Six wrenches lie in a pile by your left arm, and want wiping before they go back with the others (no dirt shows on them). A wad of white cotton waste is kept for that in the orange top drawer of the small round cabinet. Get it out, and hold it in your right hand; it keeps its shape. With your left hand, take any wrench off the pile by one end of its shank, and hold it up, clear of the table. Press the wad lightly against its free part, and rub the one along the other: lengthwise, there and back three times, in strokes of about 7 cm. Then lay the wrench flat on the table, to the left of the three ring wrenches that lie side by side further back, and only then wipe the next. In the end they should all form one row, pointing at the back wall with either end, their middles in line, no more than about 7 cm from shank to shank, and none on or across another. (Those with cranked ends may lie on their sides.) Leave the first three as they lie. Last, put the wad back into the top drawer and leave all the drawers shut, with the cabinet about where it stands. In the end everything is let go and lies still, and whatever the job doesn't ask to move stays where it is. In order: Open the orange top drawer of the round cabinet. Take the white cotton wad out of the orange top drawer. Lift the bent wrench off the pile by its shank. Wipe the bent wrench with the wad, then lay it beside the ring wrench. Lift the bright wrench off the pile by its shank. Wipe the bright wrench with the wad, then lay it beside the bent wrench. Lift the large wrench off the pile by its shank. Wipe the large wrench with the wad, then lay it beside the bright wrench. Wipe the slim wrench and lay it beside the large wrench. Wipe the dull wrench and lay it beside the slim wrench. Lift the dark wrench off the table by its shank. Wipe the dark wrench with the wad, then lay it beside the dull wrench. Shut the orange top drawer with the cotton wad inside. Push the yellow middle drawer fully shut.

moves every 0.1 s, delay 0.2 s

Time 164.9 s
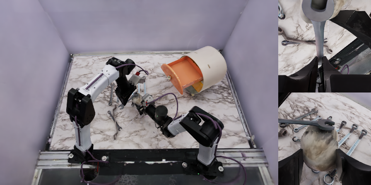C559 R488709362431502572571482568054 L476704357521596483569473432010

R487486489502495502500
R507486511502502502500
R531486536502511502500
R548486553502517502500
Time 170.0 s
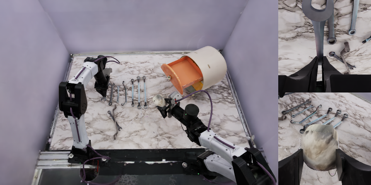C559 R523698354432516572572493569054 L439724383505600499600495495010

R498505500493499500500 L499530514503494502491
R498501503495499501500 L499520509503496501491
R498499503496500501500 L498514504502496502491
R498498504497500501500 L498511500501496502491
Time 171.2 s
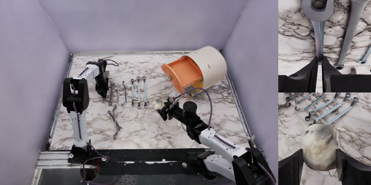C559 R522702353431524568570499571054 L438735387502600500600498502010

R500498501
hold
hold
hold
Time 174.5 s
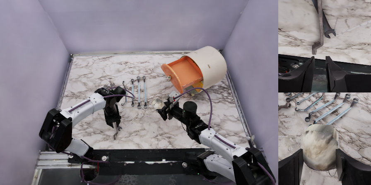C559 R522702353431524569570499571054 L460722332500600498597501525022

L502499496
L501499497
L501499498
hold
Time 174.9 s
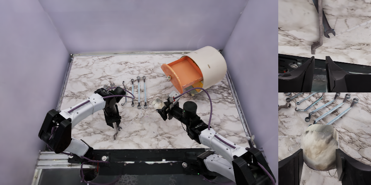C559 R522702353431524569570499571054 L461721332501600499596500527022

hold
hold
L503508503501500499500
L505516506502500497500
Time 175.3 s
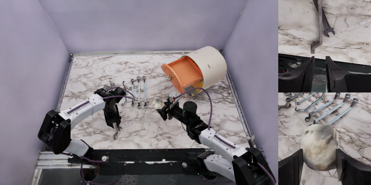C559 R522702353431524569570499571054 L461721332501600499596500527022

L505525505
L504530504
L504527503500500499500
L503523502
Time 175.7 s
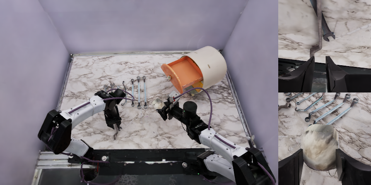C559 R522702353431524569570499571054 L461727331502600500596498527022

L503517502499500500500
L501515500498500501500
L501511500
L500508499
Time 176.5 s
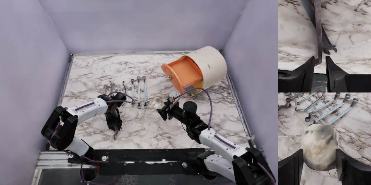C559 R522702353431524569570499571054 L461733332501600500596499527022

L500503499
L500502499
hold
hold
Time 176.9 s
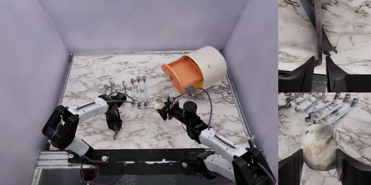C559 R522702353431524569570499571054 L461734331501600498596500527022

hold
L500500500501500499478
L500500500501500500478
L500500500501500500486
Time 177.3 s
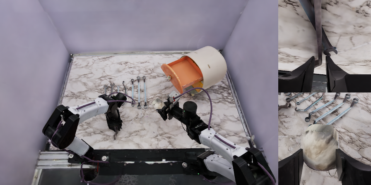C559 R522702353431524569570499571054 L461734331501600498596500527014

L499499500500500500495
L499499500500500500495
L499499500500500500495
L500493500
L500486500
L500466500
L500447501501501500495
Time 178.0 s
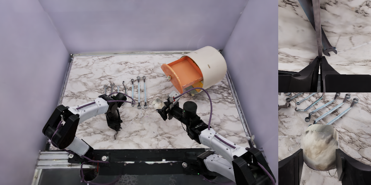C559 R522702353431524569570499571054 L461734331501600498596500527006

L506436512503511497495
L509436518503520495495
R495499504503500502500 L510451522501532494495
R489498508505501504500 L511465523499541494495
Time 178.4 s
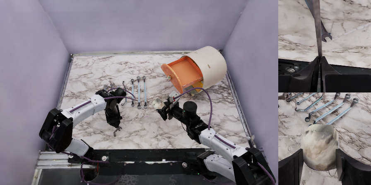C559 R522702353431524569570499571054 L463719335504600502597495523006

R474507515508502507500 L511476526497546493495
R462518520508504509500 L511480529497547492495
R450525525509505512500 L513479532497548490495
R447523529511507514500 L514477533498549488495
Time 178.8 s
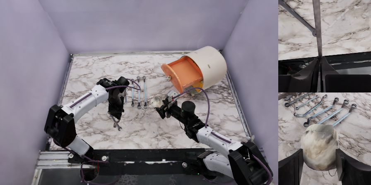C559 R516704357431519569570497571054 L468711343510599499599490486006

R452505531513508515500 L514478531497547488495
R454484533515509517500 L512480527496544489495
R467470527514508516500 L507484519495535492495
R478473519511506513500 L504487512495528493495
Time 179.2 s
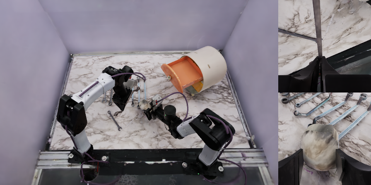C559 R500718364432514572572497569054 L474706353517598492583481448006

R492486509505505508500 L499490503496518495495
R498496503501503505500 L497491500497511496495
R499501499499502503500 L497492500498506497495
R499503498 L499492502498504497495
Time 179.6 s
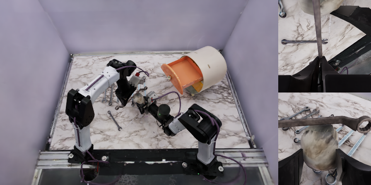C559 R495711369434500575575497566054 L475705356518597485570477433006

R499504498 L500492503499502496495
R498505497 L500493504499502496495
R499505497 L500495503499501497495
R499504498 L500497501
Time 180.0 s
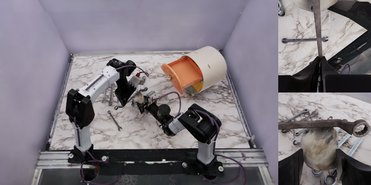C559 R495710369435499576576498565054 L475704356519597484568476431006

R500502499
hold
hold
hold
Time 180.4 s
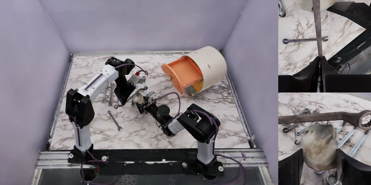C559 R494711369435499576576499565054 L475703356520596483567474431006

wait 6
R501491498
R500481498
R501477498
R501472499
R498478497
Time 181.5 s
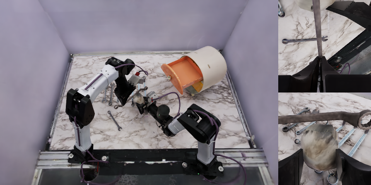C559 R494710368435501576576499565054 L475703356520596483567474431006

R494488494500498499500
R475493477500492499500
R458493460501485500500
R454491456501484501500
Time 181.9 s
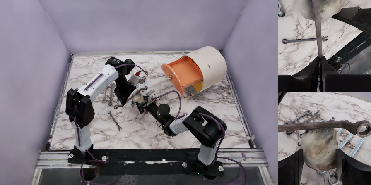C559 R493707366434501575575499566054 L475703356520596483567474431006

R459491462502485502500
R486490490502495502500
R506489512502502502500
R530488537502511501500
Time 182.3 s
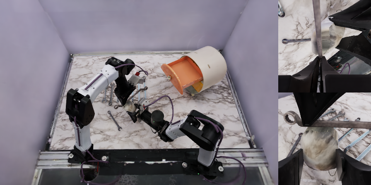C559 R480708352423502564564499577054 L475703356520596483567474431006

R548487553502517501500
R549486554502518501500
R543485545502515502500
R515486517502506502500
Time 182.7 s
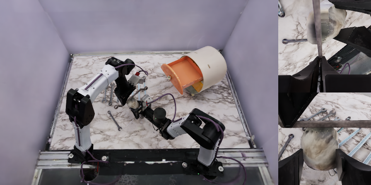C559 R491708364432502573573499568054 L475703356520596483567474431006

R493486496502498502500
R469487472502489502500
R453488456502483502500
R451489454502482502500
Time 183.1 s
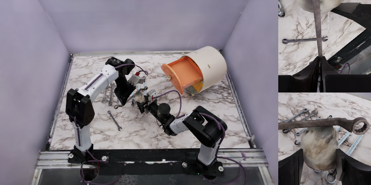C559 R494708367435502576576499566054 L475703356520596483567474431006

R459490461502485502500
R486489490502495502500
R506488512502502502500
R530487537502511502500
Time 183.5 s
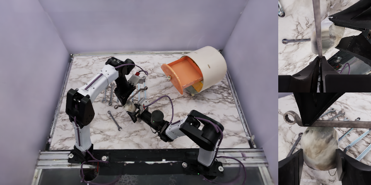C559 R480708352423502564564499577054 L475703356520596483567474431006

R547486553502517502500
R549486553502517502500
R543485545502515502500
R515486517502505502500
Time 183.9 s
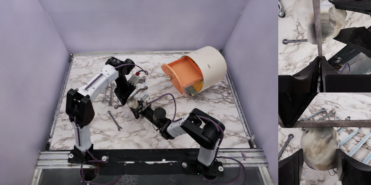C559 R491708364432502573573499568054 L475703356520596483567474431006

R493486495502498502500
R468487471502489502500
R453488455502483502500
R451489454502483502500
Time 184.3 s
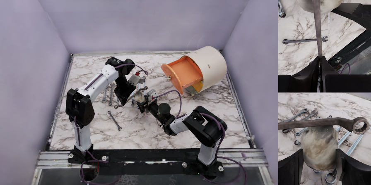C559 R494708367434502575575499566054 L475703356520597483567474431006

R460490462502485502500
R487489490502495502500
R507489512502502502500
R530488536502511502500
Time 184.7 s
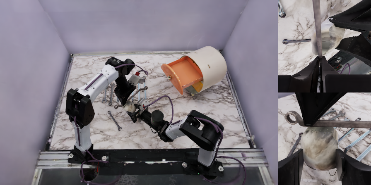C559 R480708352423502564564499577054 L475703356520597483567474431006

R547486553502517502500
R549486553502518502500
R543485545502515502500
R522499524502508502500
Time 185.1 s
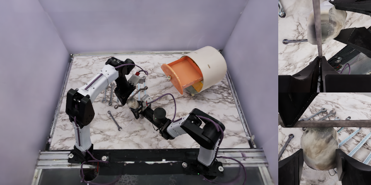C559 R491708364432502573573499568054 L475703356520597483567474431006

R506512509502502502500
R500512503
R500510501
R501498500
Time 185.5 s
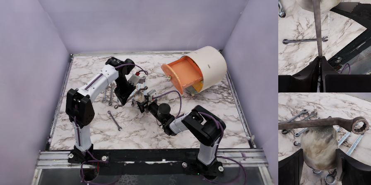C559 R495712369436502577577499564054 L475703356520597483567474431006

R501490500503500502500
R501493500
R501495500
R502495500
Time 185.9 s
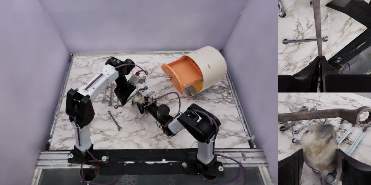C559 R495712369436501577577499564054 L475703356520597483567474431006

R501496500
R501496500
R501496500
R501496500
R501496500
R501496500
R500497501
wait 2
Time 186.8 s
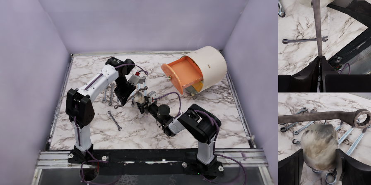C559 R495711369436500577577499564054 L475703356520597483567474431006

hold
R507501499 L494503505501496500495
R513502497 L487506510503492501495
R530499489499499498500 L467514521505480503495
R543495483498498497500 L448522531508469506495
R550484473494495494500 L431525541511460508495
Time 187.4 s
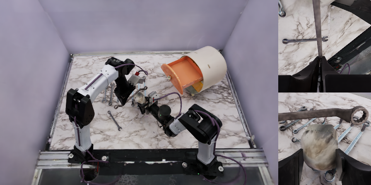C559 R499712368437502578578499563054 L473705357519597483570474434006

R549477466490492490500 L425523547513455510495
R540483463487490487500 L425523548514454511495
R534498462483489484500 L425525548512454513495
R522527468479490483500 L432525543510458513495
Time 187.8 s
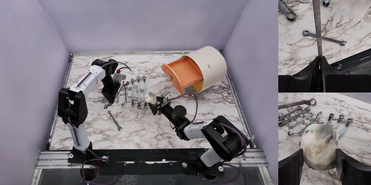C559 R516695361436499577577498564054 L451713367514599494593485468006

R515546475476492482500 L438525540508462513495
R506543484479494486500 L456536531503472509495
R501531490485495491500 L471543524499481507495
R499516496491497495500 L484542517499489504495
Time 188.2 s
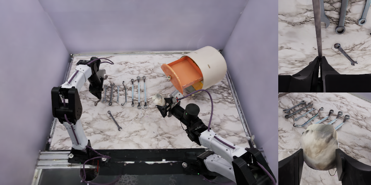C559 R523698354432515572573497569054 L432720377503600502600497505006

R498507500496498497500 L491538511500494503495
R498502502498498498500 L493526506502496502495
R498500503 L492519501501497502495
R498500503 L493513501501498502495
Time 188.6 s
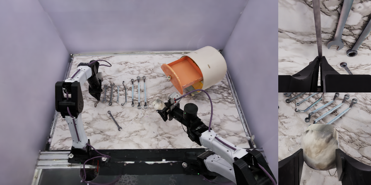C559 R523702352432522570571499570054 L430731380501600499599499512006

R499503502 L492510501
R500505501 L492509501
R500505500 L492508500
L492508499
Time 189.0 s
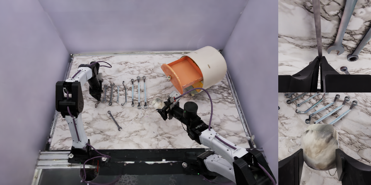C559 R522701353431523569570499571054 L430732380501600500599499512006

L492508499
L493507499
L494504500
L497502502
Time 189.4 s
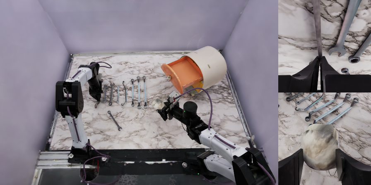C559 R522702353431524568570499571054 L429734379500600499599500513006

hold
hold
hold
L501500500500500500522
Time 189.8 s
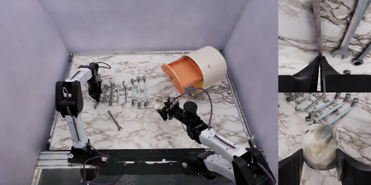C559 R522702353431524568570499571054 L428734380499600499599501514006

L501500500500500500522
L501500500500500500520
hold
hold
hold
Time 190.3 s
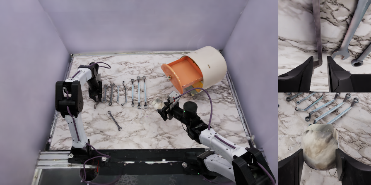C559 R522702353431524568570499571054 L428734380499600500599501514027

hold
L501491499
L501482499
L504467495500499500500
L508451492500497500500
L521452478502492499500
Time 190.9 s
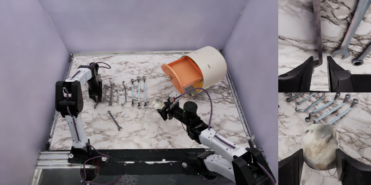C559 R522701353431523569570499571054 L428733379499600498599501514027

L533456463503488499500
L547468444503483499500
L556481431500479499500
L558491428500475498500
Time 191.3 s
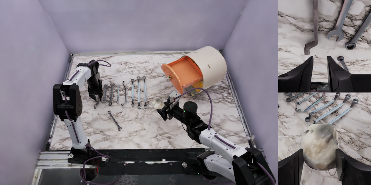C559 R522701353431523569570499571054 L434723371499600500597501523027

L558495431501472498500
L552496441503472498500
L548495452504473497500
L537495468504478497500
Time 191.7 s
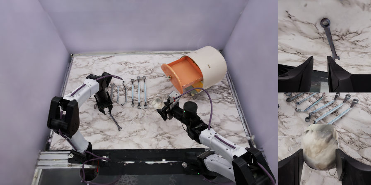C559 R522701353431523569570499571054 L451723347498600497592503540027

L527496478502481497500
L516497489502487497500
L510497495501491497500
L506496497501495497500
